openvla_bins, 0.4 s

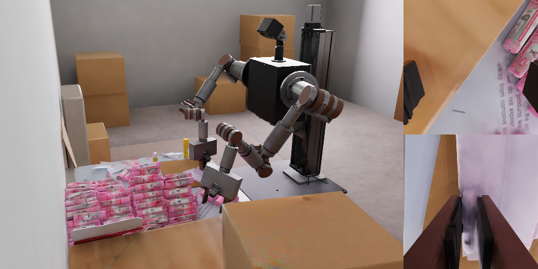R 7 169 1934, 0 94 34, -81 20 -55, 9. L 45 273 1454, -28 93 25, -82 -36 44, 72. Camera 869, 0 -94 -34

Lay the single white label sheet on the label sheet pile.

129 134 130 128 128 128 0 128 128 128 128 128 128 255
